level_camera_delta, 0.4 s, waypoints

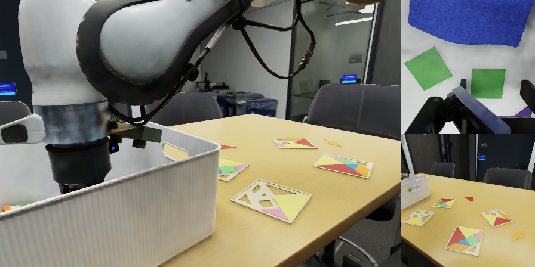R -166 254 309, 3 100 -2, 78 -3 -63, 70. Camera 273, 0 26 97, 100 2 0

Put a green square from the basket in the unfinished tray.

R493505502503502503499
